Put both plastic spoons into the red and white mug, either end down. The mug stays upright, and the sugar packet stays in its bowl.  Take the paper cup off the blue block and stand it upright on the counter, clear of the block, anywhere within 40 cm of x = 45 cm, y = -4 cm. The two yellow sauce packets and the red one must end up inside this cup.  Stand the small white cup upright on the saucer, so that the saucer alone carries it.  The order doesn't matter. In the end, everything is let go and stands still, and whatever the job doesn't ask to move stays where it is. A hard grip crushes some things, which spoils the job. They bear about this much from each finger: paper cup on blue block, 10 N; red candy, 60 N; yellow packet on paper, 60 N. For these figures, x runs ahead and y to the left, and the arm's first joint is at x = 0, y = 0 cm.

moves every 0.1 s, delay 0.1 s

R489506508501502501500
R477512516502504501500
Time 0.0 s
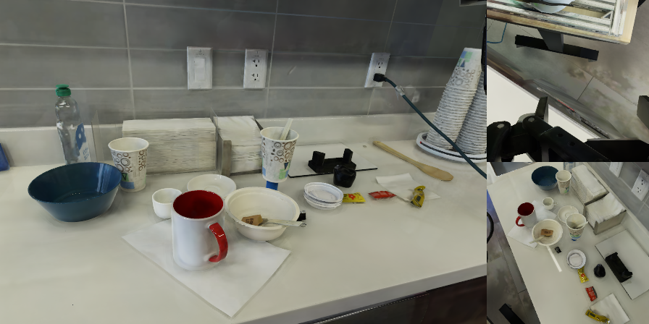C526 R568522319524595482438501422088e652446270

R466517523502507502500
R470516521502506501500
R467515523502507500500
R463514525503508501500
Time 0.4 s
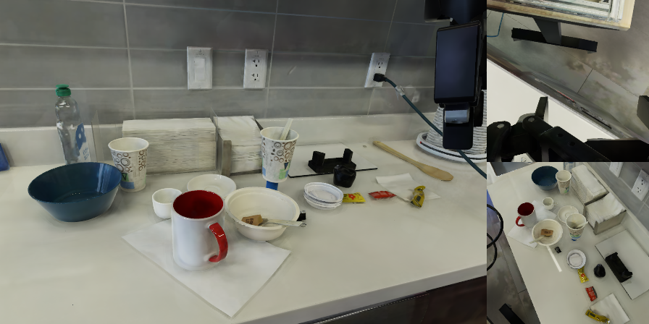C526 R561528324522596482434501424088e647444274

R459515528504508501500
R466511524503507501500
R465512525503507500500
R463513527503507500500
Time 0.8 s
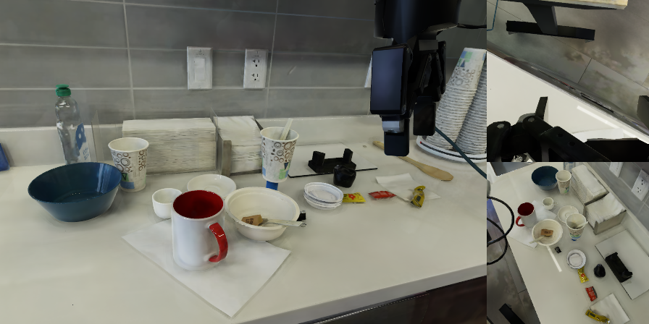C526 R552533330519597482430501429088e639442280

R460515530504508501500
R466512526504506500500
R466514527504507500500
R464514528504507500500
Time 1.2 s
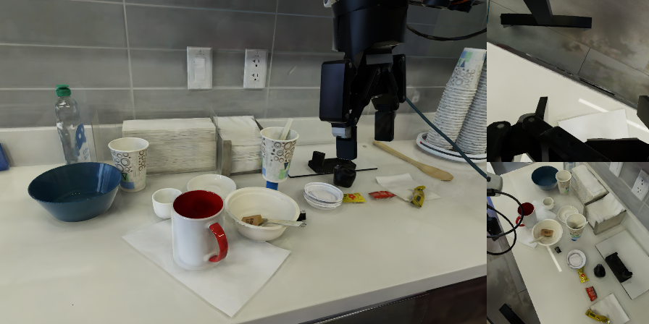C526 R543537336516597484425501433088e631441287

R459515530504508501500
R466512526504507501500
R465514527503507501500
R463514528504507501500
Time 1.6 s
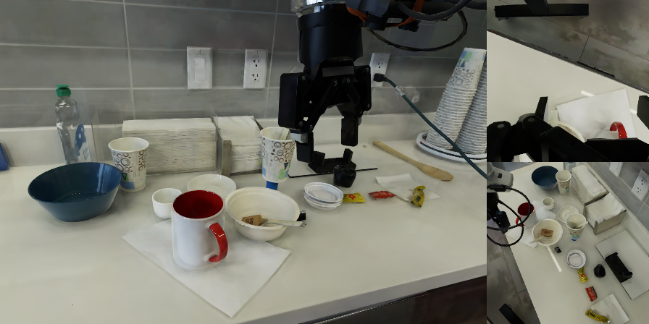C526 R534541342514598485422502438088e625442293

R459516530504508501500
R466513525504506501500
R464514526503507501500
R463515528504507501500
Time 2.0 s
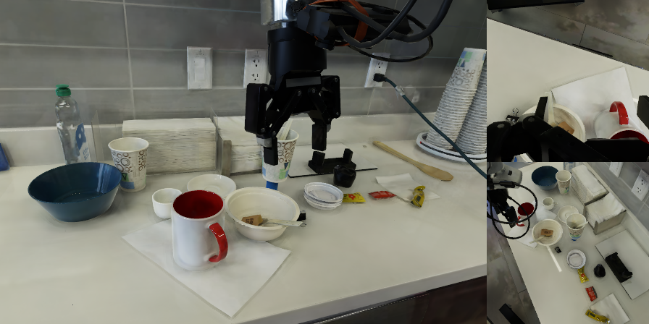C526 R525546348512598486418502443088e617444300

R459516531504508501500
R465513526503506501500
R463514526503507501500
R461515527504507501500
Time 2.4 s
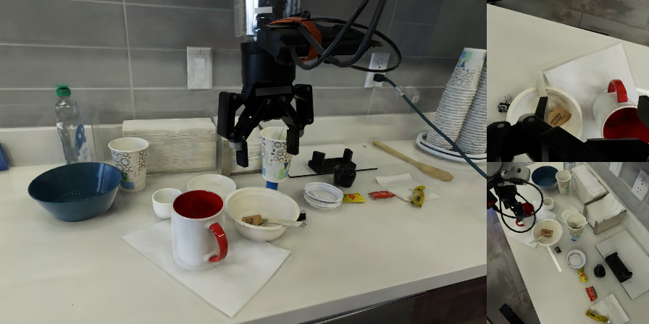C526 R516552355510599488415502448088e609447308

R458516530504508501500
R464513524504507501500
R462515525503507501500
R460516526504507502500
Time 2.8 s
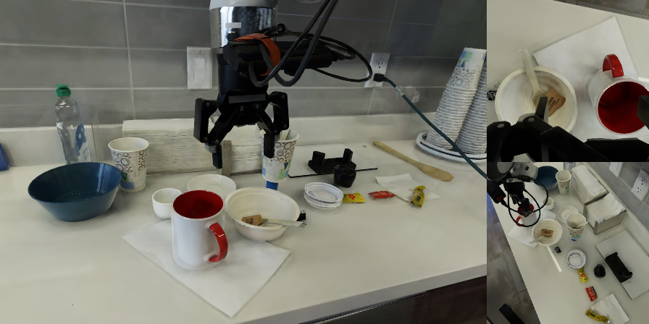C526 R507556362508599490411502454088e603452314

R457517529504508502500
R464514525504506501500
R463515527504507501500
R461516529504507501500
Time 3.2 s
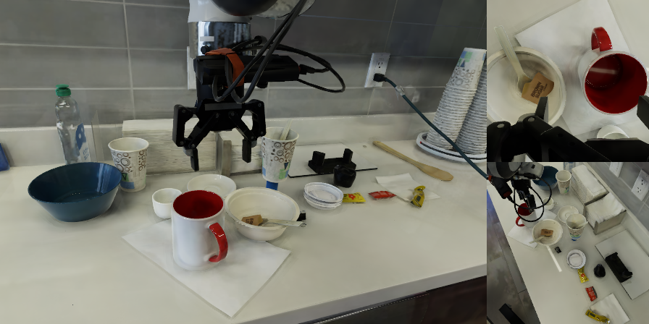C526 R498561367506599491409502459088e596458320

R457517532505508502500
R464514527504507501500
R462515528505507501500
R461516529505507501500
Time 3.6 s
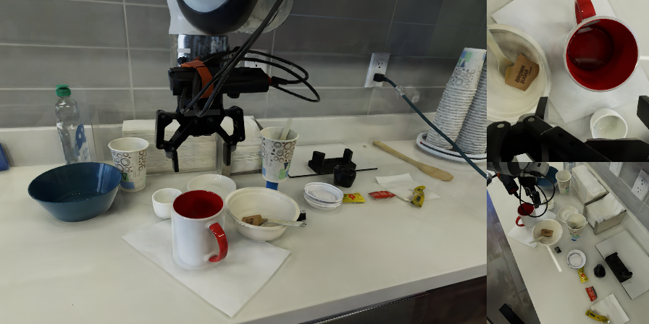C526 R489566373504600493406501465088e589465324

R459516531505508502500
R464514527504507501500
R467513526504506501500
R471511524504505500500
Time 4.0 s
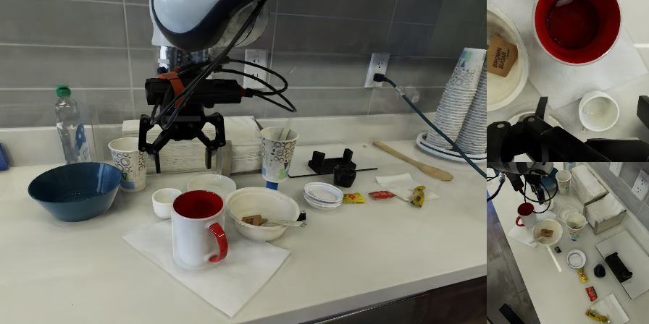C526 R480570379501600495405499470088e583472328

R475509521504505500500
R479507518503505499500
R483505515503504498500
R487503514503504498500
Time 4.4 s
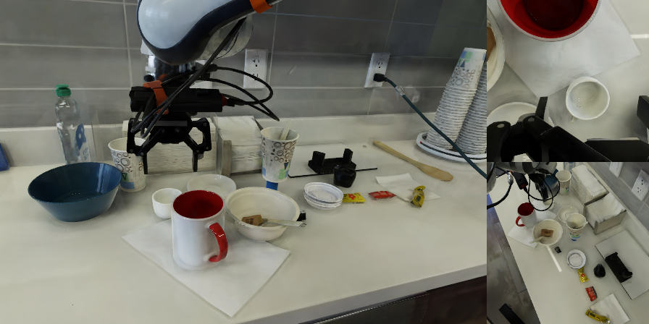C526 R473574384499600497404498474088e578480330

R489501512503503498500
R491501511503503498500
R492501511503503498500
R492501511503503498500
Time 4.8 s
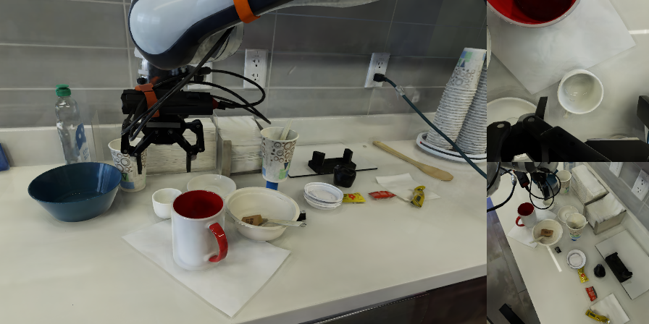C526 R470575386498600498403498475088e575484331

R494500509502503498500
R496499507502502497500
R498498506502502497500
R500497505502501497500
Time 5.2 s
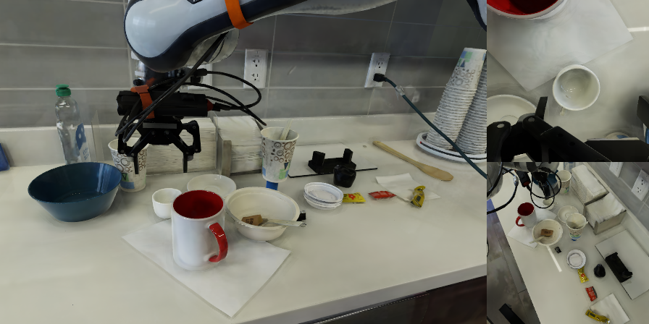C526 R468576387498600498403497476088e574487331

R501497505502501498500
R501497505502501498500
R501498504502501498500
R501499502
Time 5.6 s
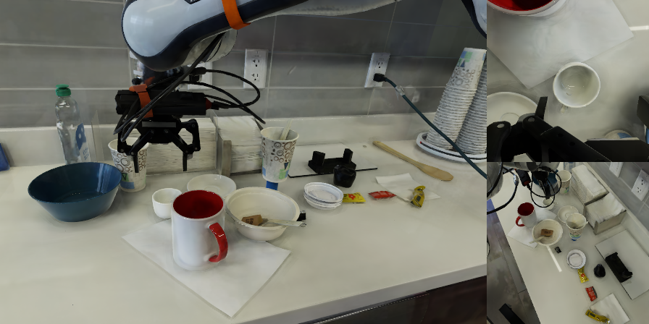C526 R468575388499600499403499477088e573488331

hold
hold
hold
hold
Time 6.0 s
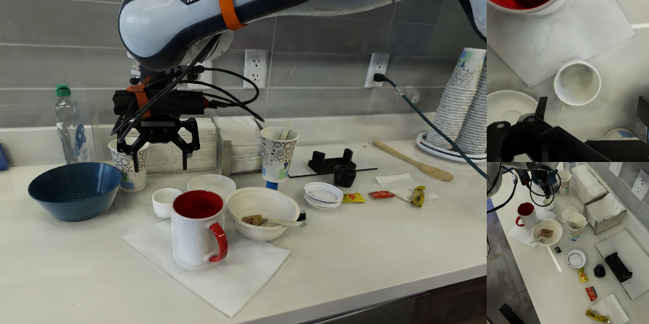C526 R469576388500600500403500478088e572489331

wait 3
R502514501
R505529503
R504529503
R503536504
R502538504
R501539503
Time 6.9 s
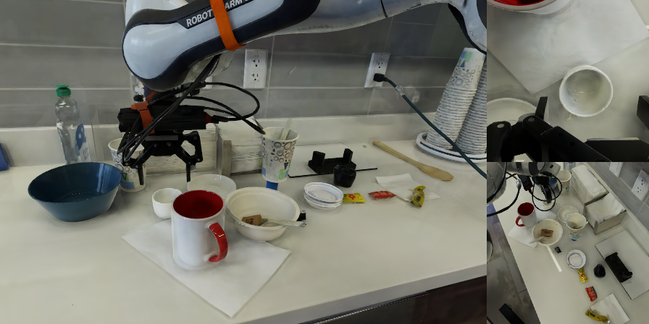C526 R470584389502600499402502478088e572492332

R500540502
R500531502
R499521502
R498511502
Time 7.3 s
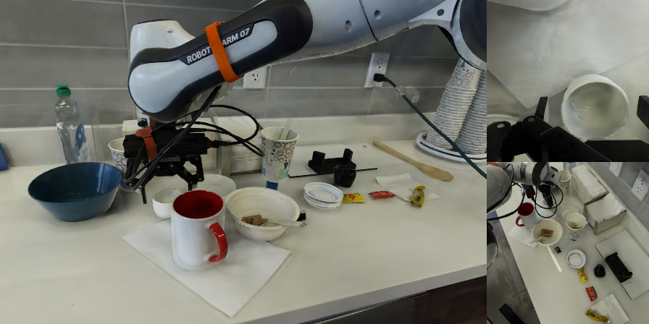C526 R471595389502600499402502478088e571496333

R498503502
R498500502501500503460
R498500502501500503460
R498500501501500502460
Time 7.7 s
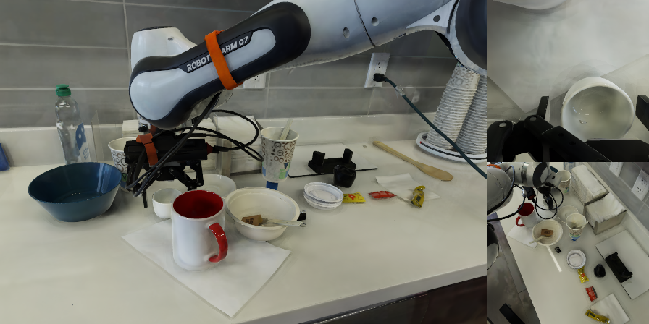C526 R471596389502600499402502478076e570496333

R499500501501500502460
R500501501500500502460
R501501500500500501460
R503501499500500500460
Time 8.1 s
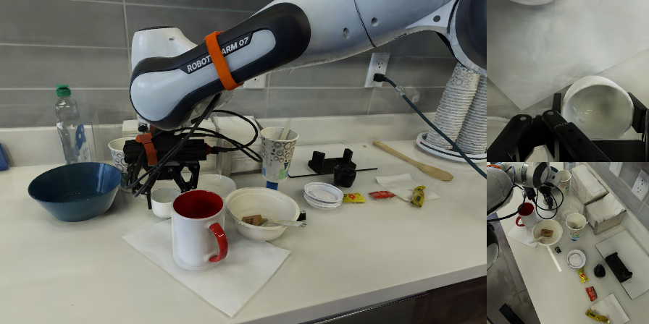C526 R470596390500600500402500478064e571496333

R503501498499500500460
R503501498
R503501498
R503501497
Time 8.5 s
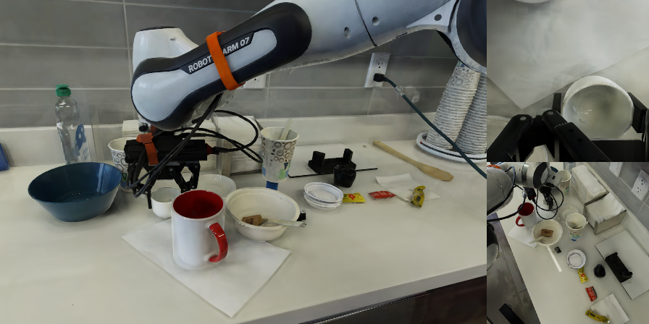C526 R470596390500600500402500478064e571496333

R502501497
R501490497
R501480498
R500469498
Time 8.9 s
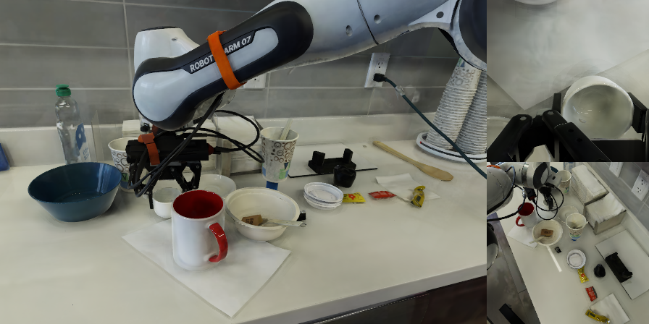C526 R471596390500600500402500478064e571495333

R499460498
R500464497
R500473496
R501484495
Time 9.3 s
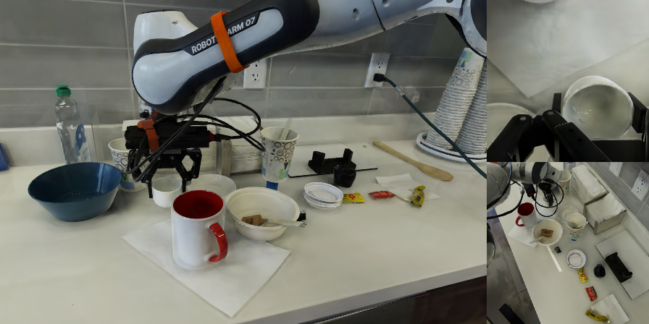C526 R470589391499600501402500478064e572492332

R500491495
R500493495
R499492496
R498491496
